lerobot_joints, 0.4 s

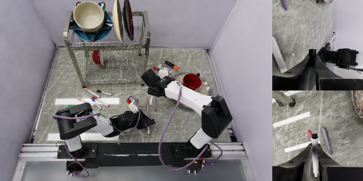R joints 40 93 69 -42 30 54, 311 -110 121, 61 -13 -78, -30 -95 -7, 12. L joints -68 100 28 52 -3 -75, 143 -93 72, 42 -84 -34, -10 -42 90, 11. Camera -172 20 956, 50 -3 -87, -1 -100 2
{"right_j1.pos": 40.2, "right_j2.pos": 92.9, "right_j3.pos": 69.0, "right_j4.pos": -42.1, "right_j5.pos": 30.2, "right_j6.pos": 54.0, "right_grip.pos": 13, "left_j1.pos": -67.7, "left_j2.pos": 100.5, "left_j3.pos": 28.0, "left_j4.pos": 51.7, "left_j5.pos": -3.1, "left_j6.pos": -75.0, "left_grip.pos": 13}

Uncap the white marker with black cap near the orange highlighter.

{"right_j1.pos": 32.2, "right_j2.pos": 95.6, "right_j3.pos": 68.7, "right_j4.pos": -34.7, "right_j5.pos": 24.1, "right_j6.pos": 40.0, "right_grip.pos": 0, "left_j1.pos": -71.6, "left_j2.pos": 84.5, "left_j3.pos": 24.1, "left_j4.pos": 29.2, "left_j5.pos": -8.3, "left_j6.pos": -69.2, "left_grip.pos": 0}
